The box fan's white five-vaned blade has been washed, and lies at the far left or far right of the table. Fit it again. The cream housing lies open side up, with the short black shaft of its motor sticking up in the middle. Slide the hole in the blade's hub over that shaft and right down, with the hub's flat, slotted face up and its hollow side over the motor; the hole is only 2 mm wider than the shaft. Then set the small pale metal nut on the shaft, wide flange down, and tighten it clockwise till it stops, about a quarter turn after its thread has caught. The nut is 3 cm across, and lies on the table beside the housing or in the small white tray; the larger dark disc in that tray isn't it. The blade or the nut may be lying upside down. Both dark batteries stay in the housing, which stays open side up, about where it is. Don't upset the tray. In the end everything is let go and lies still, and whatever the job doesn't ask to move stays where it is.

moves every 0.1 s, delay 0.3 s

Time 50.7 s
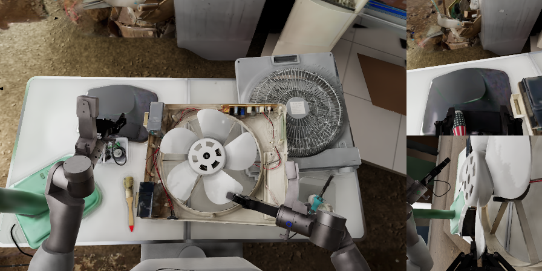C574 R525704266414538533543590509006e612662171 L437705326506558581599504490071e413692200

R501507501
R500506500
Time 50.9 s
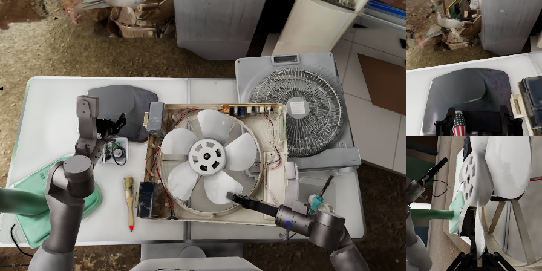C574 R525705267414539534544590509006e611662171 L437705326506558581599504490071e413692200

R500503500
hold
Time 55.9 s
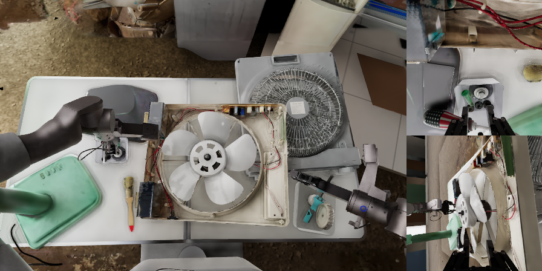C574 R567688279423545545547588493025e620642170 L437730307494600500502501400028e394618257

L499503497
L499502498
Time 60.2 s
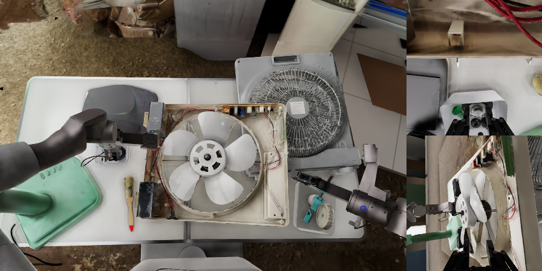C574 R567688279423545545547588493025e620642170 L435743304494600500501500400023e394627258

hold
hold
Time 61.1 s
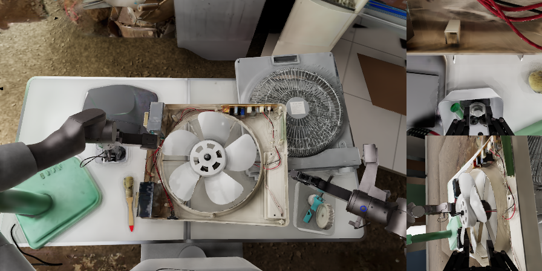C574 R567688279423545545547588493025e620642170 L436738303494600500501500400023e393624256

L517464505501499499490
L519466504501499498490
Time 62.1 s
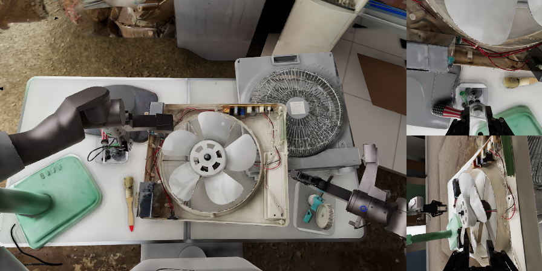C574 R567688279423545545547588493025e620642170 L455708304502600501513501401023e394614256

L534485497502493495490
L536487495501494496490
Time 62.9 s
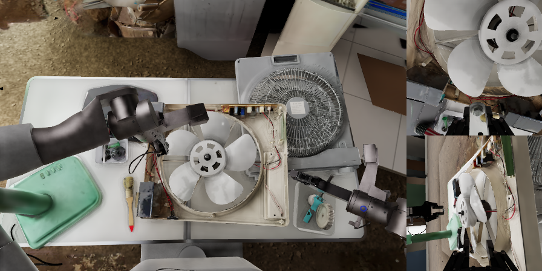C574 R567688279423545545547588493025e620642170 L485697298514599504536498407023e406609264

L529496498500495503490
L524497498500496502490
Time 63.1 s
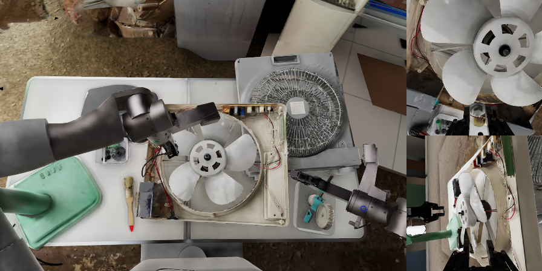C574 R567688279423545545547588493025e620642170 L491697296514599502539496408023e412605266

L522497498500497501490e535474499
L518498498499497501490e533473496
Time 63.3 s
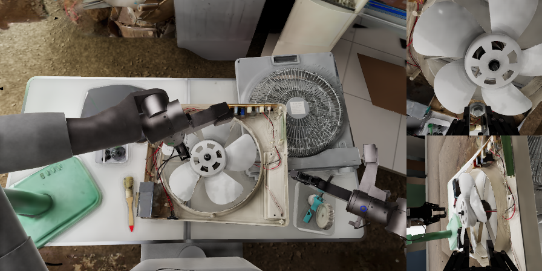C574 R567688279423545545547588493025e620642170 L497696295512599501543496410023e420600268

L513497500500497502490
L511500500500497501490
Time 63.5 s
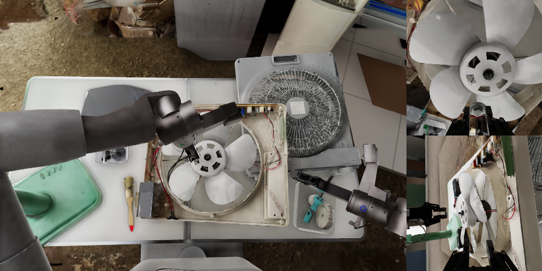C574 R567688279423545545547588493025e620642170 L502696294513599500545494411023e426596268

L511501500
L509504500500498500490e519491497
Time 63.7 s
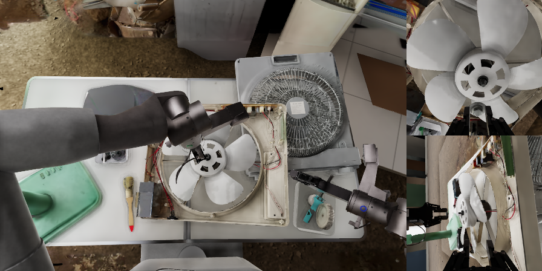C574 R567688279423545545547588493025e620642170 L505695293511599500548495412023e432591268

L508505501e517491497
L504504502501498501490
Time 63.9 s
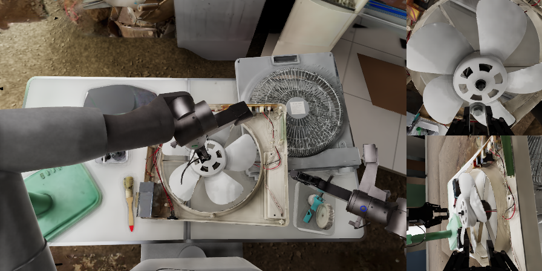C574 R567688279423545545547588493025e620642170 L507695293511599500549495413023e435590268

L505504501
L505505501500499500490
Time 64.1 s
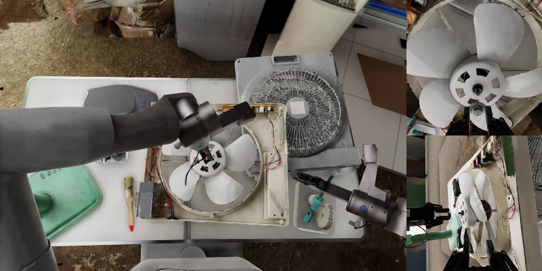C574 R567688279423545545547588493025e620642170 L508696293511599500550495413023e437589267

L505506500
L503504499
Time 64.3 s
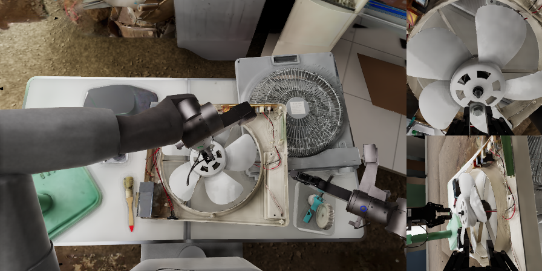C574 R567688279423545545547588493025e620642170 L509697293511599501551495414023e439589267

L502502499
hold
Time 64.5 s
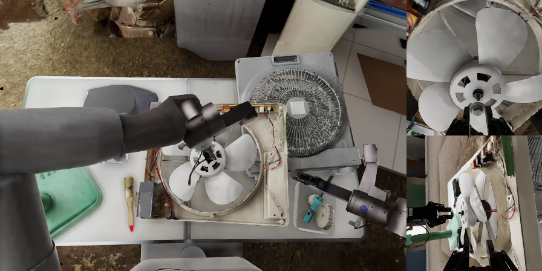C574 R567688279423545545547588493025e620642170 L510698294511599501552495415023e440589267

hold
hold
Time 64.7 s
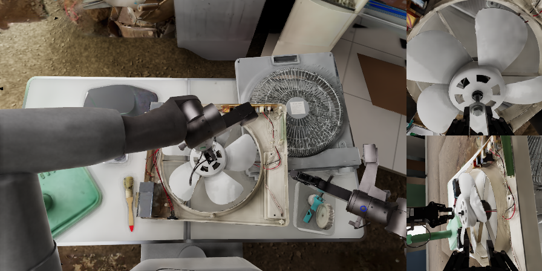C574 R567688279423545545547588493025e620642170 L510698293511599501552495414023e440589268

hold
L501503500
L501506500
L501507500
L501507500
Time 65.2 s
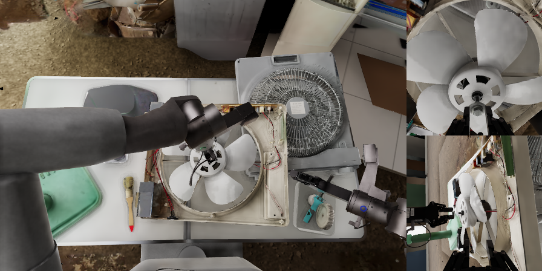C574 R567688279423545545547588493025e620642170 L511699293511599500552494415023e441590268

L501507500
L501506500e496510505
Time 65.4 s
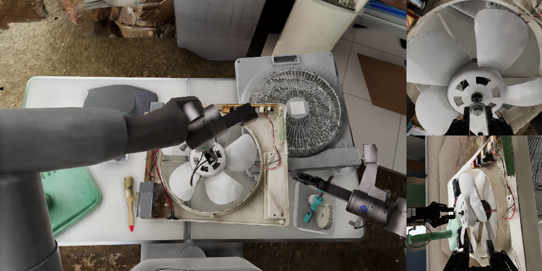C574 R567688279423545545547588493025e620642170 L511700293511599500552494415023e441590268

L501507500e496511506
L503507499
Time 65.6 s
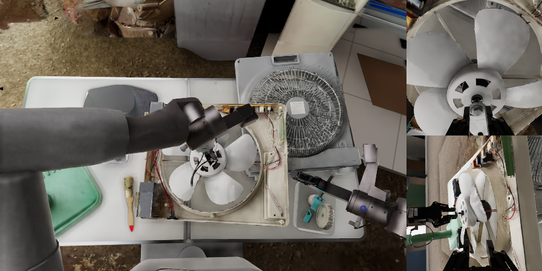C574 R567688279423545545547588493025e620642170 L511702293511599501552495415023e441592269

L502505500
L502504501
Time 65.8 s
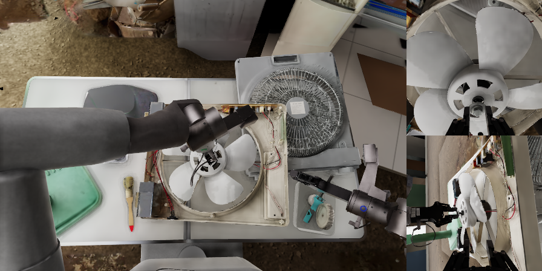C574 R567688279423545545547588493025e620642170 L511703293511599501552495415023e441593270

L501504500
L500504500e496508504
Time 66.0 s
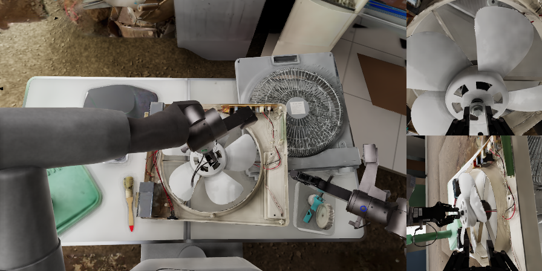C574 R567688279423545545547588493025e620642170 L511705293511599500552494415023e441595271

L501504500e495509504
L502503500
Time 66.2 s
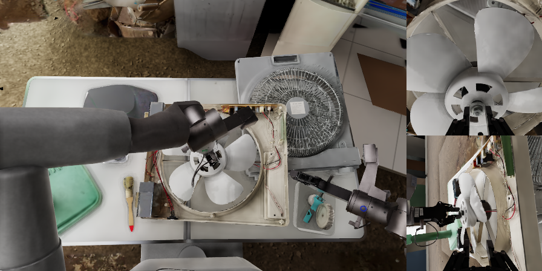C574 R567688279423545545547588493025e620642170 L511705293511599501552495415023e441596271

L501503500
L500500500
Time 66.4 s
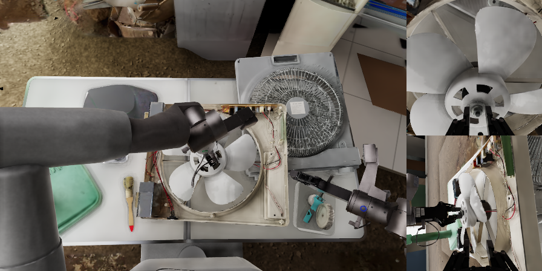C574 R567688279423545545547588493025e620642170 L512706293511599501552495415023e441597272

hold
hold
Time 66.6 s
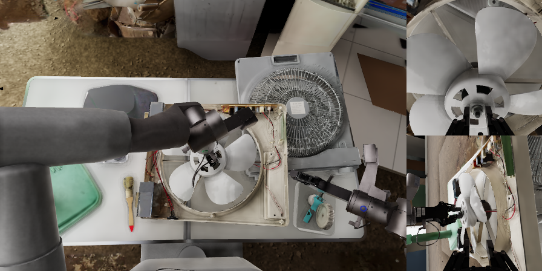C574 R567688279423545545547588493025e620642170 L512706293511599500552495415023e440597272

hold
L500500500501503500490
L500501500501507500490
L500501500502512501490
L500500500500500500490
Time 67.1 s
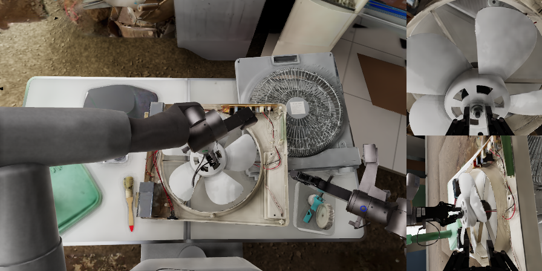C574 R567688279423545545547588493025e620642170 L512706293511599501549495413024e440598272

L500500500500500500490
L500500501501504500490
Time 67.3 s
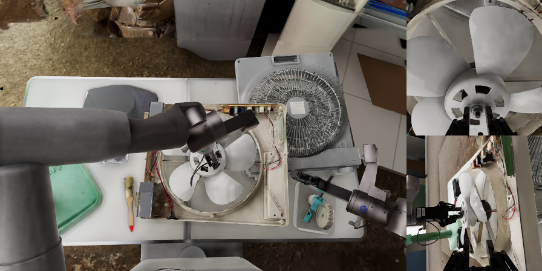C574 R567688279423545545547588493025e620642170 L512706294511599501543496410024e440598272

hold
hold
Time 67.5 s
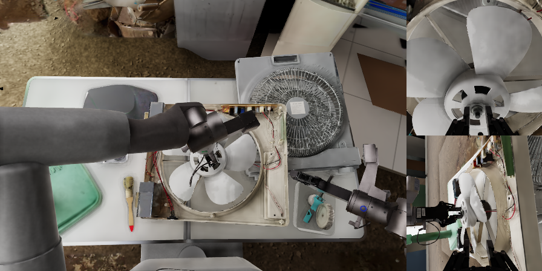C574 R567688279423545545547588493025e620642170 L512706294511599501544496410024e439599272

hold
hold
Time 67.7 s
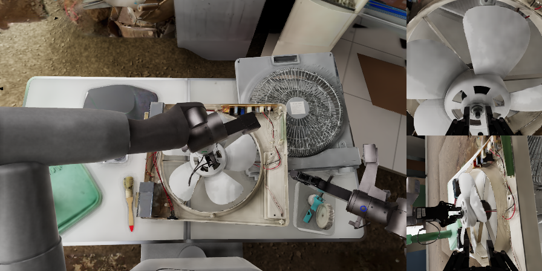C574 R567688279423545545547588493025e620642170 L512706294511599501542497409024e439599272

L500500500500502500490
L500501500501504500490
L500502500501506501490
L500500500500500500490
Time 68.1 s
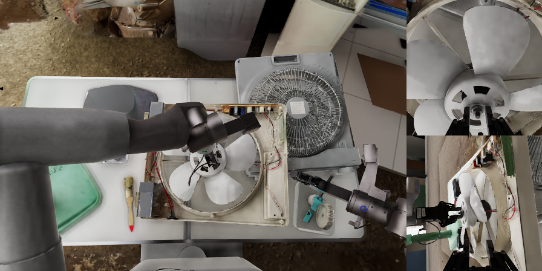C574 R567688279423545545547588493025e620642170 L512706294511599501541497409024e439599272

L500500500500500500490
hold
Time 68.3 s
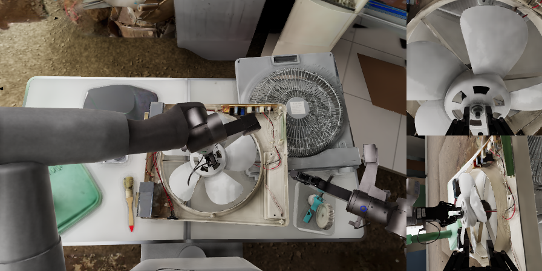C574 R567688279423545545547588493025e620642170 L512707294511599502538497408024e439600273

hold
hold
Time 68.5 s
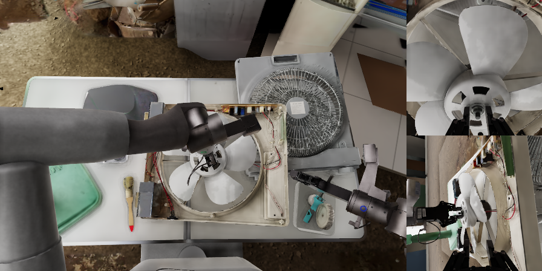C574 R567688279423545545547588493025e620642170 L512707294511599502538497408024e439600273

hold
L500500500501503500490
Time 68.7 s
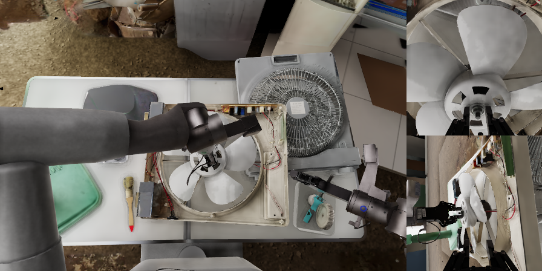C574 R567688279423545545547588493025e620642170 L512707294511599502538498407024e439600273

L500501500501507500490
L500503500502512500490
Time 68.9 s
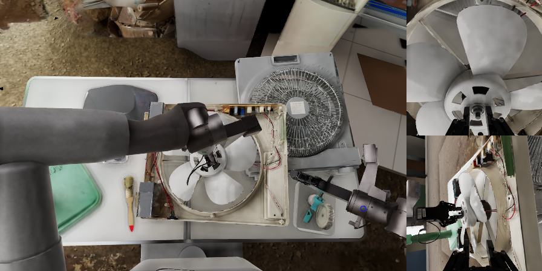C574 R567688279423545545547588493025e620642170 L512707294511599502537498407024e439600273

L500504500502515501490e504496499
L500505500503517501490e507492498
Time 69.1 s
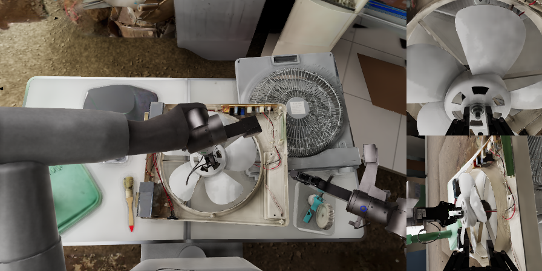C574 R567688279423545545547588493025e620642170 L512707294511599502530499405024e438601273

L500503500504518501490
L499499500503517501490
